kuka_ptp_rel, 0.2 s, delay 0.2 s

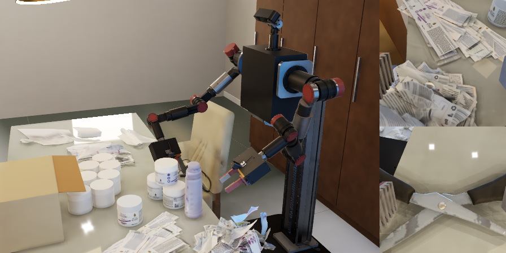R joints 139 -86 -94 -30 47 92 -108, 437 -141 39, -15 66 -73, 97 23 1, 70. L joints -85 -112 78 -149 -5 90 30, 410 412 235, 81 -10 -58, -13 -99 -1, 69. Camera 985 1617 941, -32 -88 -34, -94 34 0

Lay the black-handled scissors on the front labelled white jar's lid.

R: PTP_REL {A1 0.42, A2 -0.09, A3 -0.07, A4 2.47, A5 -0.02, A6 -1.41, A7 -1.42}
L: GRIP(69.6)
